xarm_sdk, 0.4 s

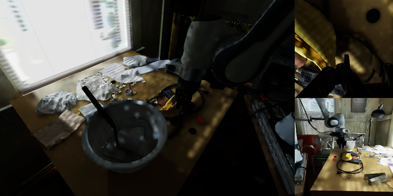R 450 30 99, 5 2 -100, -39 92 0, 43. Camera 479 472 530, 18 -73 -65, -97 -25 1
arm.set_servo_cartesian([450.0, 30.3, 99.5, 180.0, 3.3, -157.1])
arm.set_gripper_position(413)

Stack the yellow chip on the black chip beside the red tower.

arm.set_servo_cartesian([598.1, -6.4, 101.3, 180.5, 0.5, -118.6])
